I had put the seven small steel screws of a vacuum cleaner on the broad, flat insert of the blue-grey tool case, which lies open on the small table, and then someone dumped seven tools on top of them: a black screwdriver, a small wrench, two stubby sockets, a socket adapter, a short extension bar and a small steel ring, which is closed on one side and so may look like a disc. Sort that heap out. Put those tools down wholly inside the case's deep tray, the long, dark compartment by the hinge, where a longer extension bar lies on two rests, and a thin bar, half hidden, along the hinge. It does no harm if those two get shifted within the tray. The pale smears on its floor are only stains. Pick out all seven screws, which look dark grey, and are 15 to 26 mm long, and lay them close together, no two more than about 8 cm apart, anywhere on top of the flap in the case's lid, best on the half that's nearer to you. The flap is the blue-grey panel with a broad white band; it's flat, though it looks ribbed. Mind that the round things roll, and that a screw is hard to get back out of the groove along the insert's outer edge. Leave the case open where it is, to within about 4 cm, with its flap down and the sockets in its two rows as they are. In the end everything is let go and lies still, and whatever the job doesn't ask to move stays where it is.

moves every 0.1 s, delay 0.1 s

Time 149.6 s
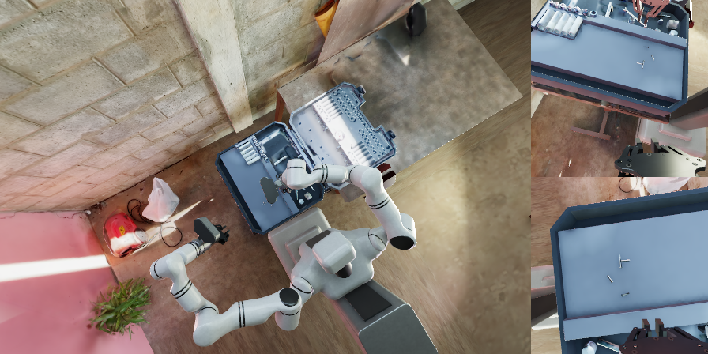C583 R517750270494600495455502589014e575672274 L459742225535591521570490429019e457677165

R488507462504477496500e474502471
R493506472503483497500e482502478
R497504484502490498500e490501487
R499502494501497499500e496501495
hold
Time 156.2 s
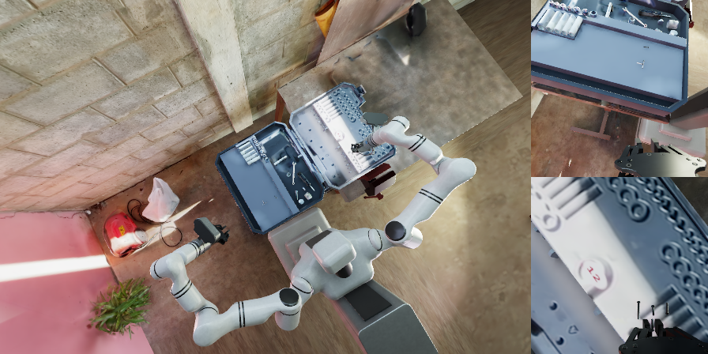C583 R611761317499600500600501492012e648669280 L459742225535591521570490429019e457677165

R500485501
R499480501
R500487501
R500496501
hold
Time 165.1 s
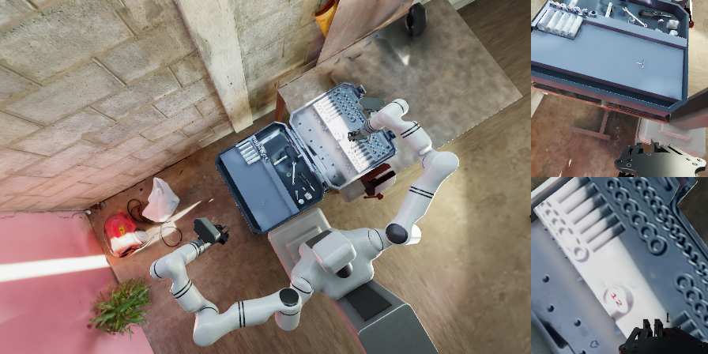C583 R601755329496600500600504495011e634671286 L459742225535591521570490429019e457677165

R403495487499490508500e448507512
R394493475499488507500e438506507
R390491462498486506500e430504499
R391490449498485504500e424501490
R397491436499486502500e423499479
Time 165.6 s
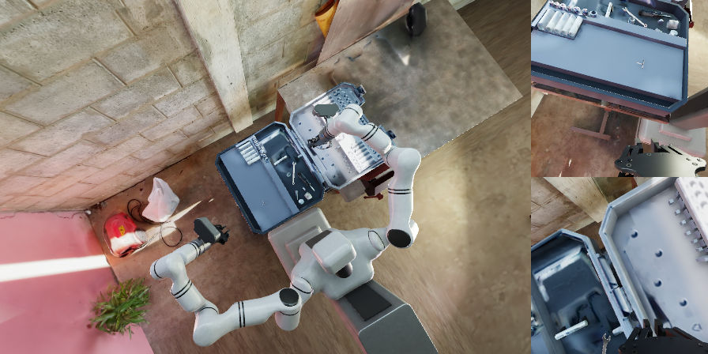C583 R550751318484599496598517513011e606673288 L459742225535591521570490429019e457677165

R407494425501485500500e427498469
R421497420502485498500e432499460
R436501420503486497500e438500453
R451505422504488496500e448501449
R464509428505489495500e457503449
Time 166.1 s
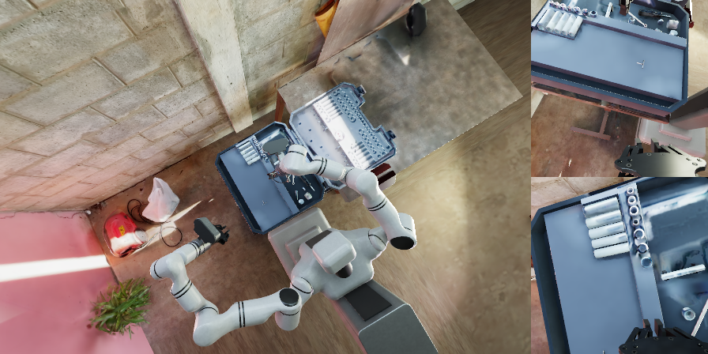C583 R509748280486599495592515535011e572673270 L459742225535591521570490429019e457677165

R476511438505491495500e466505452
R485512450505493496500e476506460
R492510465504495497500e485505470
R496506480503497498500e491504481
R498503493e496503491
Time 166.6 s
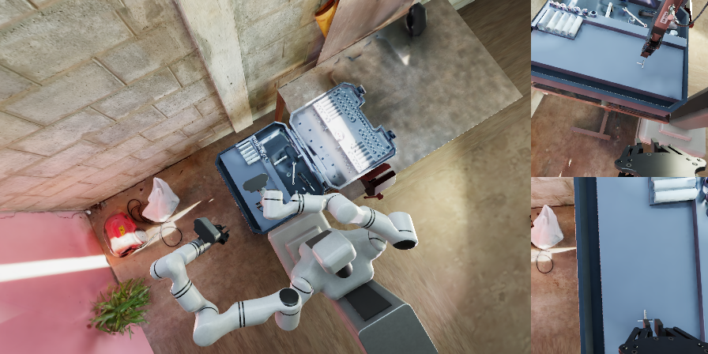C583 R500752255492600501588507547011e559674251 L459742225535591521570490429019e457677165

R500502499
hold
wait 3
R498509506500500501500
R495516512500500502500
R497519510
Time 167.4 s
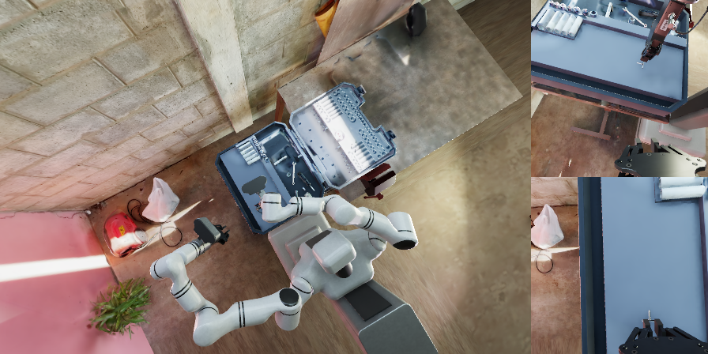C583 R499755255491600502587507548011e558676250 L459742225535591521570490429019e457677165

R500521503
R501515500
R501508501
R500504501
R500505500
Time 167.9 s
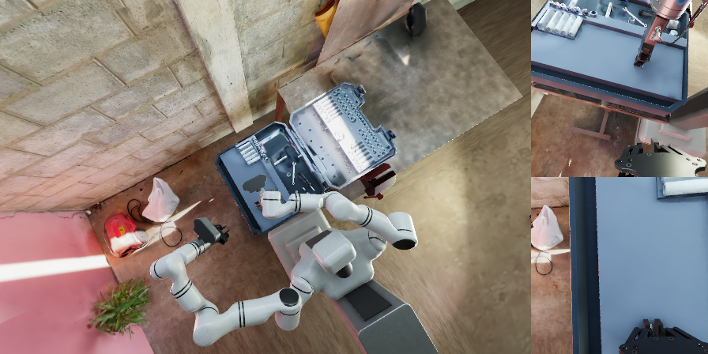C583 R498761257491600502588507548011e558679253 L459742225535591521570490429019e457677165

R500504500500500500489
R500504500500500500489
R500503500
hold
R500498500
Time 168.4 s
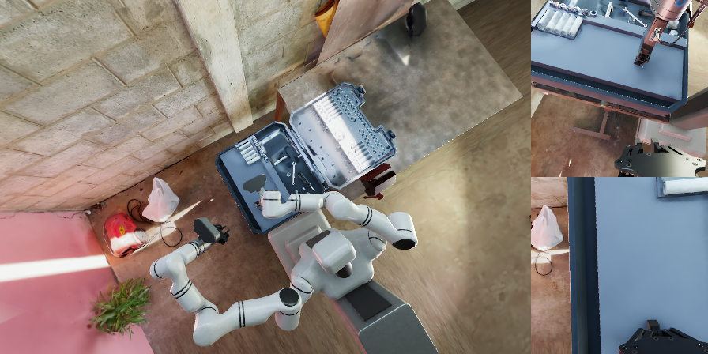C583 R498762257491600502588507547001e558679253 L459742225535591521570490429019e457677165

R500494500
R501478500
R500465499
R498475501
R499492499
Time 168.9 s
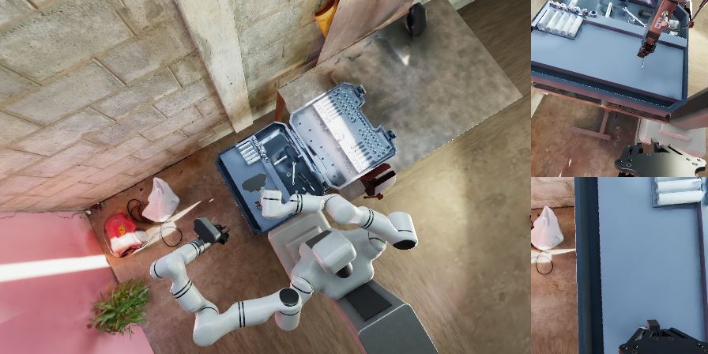C583 R498754257491600502588507548001e558676251 L459742225535591521570490429019e457677165

hold
hold
hold
hold
R500499504e502499504
R503497514499502501499e506498513
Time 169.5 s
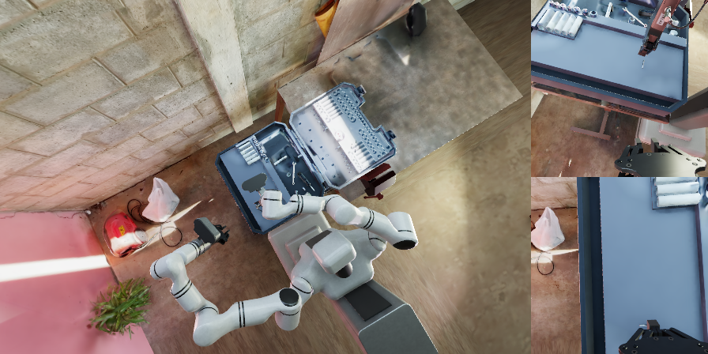C583 R498753257491600502588507548001e559675251 L459742225535591521570490429019e457677165

R508495528497504502499e513496526
R514492544495506503499e521495538
R523492557495508504499e530496546
R534495567495510504499e541498552
R548497577496511504499e550500552
